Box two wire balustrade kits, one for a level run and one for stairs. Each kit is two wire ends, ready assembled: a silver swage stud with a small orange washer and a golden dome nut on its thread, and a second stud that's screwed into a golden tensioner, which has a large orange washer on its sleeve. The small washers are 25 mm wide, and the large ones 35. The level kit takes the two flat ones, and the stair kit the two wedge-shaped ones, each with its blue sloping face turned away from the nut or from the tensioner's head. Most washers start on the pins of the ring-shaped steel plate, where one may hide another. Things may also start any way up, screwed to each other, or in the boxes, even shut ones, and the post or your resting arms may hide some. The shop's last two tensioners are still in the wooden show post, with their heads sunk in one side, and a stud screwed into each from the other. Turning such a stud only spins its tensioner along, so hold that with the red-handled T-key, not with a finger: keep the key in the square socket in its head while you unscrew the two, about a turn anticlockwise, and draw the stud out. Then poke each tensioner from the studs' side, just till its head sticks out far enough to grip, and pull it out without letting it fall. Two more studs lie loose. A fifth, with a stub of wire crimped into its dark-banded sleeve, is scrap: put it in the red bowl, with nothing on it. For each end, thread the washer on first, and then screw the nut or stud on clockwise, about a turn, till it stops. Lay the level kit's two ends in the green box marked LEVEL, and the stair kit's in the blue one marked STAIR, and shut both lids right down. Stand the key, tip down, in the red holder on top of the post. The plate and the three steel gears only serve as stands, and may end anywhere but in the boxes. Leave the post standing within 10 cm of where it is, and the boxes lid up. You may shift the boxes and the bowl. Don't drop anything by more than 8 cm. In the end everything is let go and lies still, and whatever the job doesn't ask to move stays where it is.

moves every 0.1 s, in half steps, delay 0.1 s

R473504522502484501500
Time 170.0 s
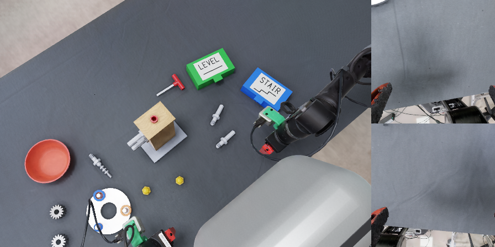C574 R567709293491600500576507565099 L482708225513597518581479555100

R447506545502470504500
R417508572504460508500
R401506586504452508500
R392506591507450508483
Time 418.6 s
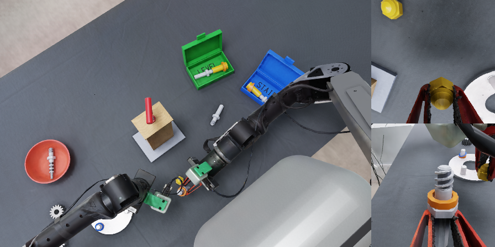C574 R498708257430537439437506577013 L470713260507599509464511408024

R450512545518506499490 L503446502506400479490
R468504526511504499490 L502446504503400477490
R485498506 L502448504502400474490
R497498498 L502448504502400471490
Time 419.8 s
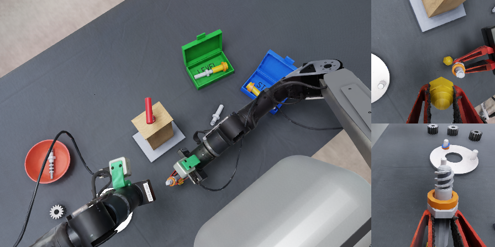C574 R491711264428544445439500579013 L475685261522591534590467529024

L542498502475422453490
L539516502471420450490
L536528500465418448490
L527538498458416450490
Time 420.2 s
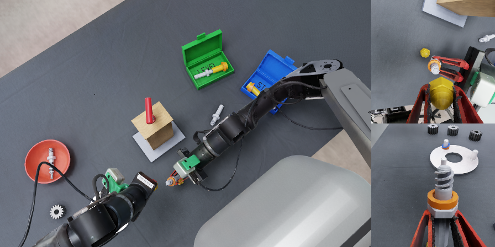C574 R491711264428544445439500579013 L481685261531589534542455579024

L520540497457416452490
L519536502465430460490
L520534503469446468490
L518528503483472482490
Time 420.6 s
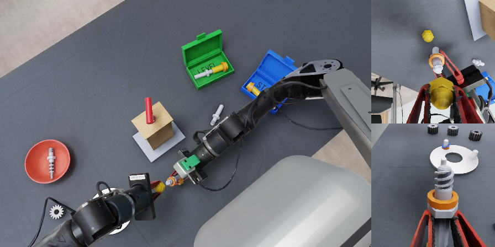C574 R491711264428544445439500579013 L485691260540586530480476595024

L515522507496494495490
L512512504
L509506502
L504504501
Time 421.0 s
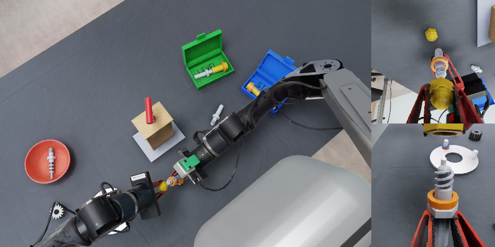C574 R491711264428544445439500579013 L486694261542586529472481594024

L504502501
L504502501
L504502501
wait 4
L505508506500500497490
L510518513501502496490
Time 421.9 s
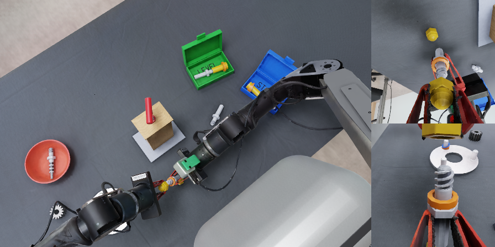C574 R491711264428544445439500579013 L487695261542586529472482594024

L508514509
L506506502
L503502500
L502506501
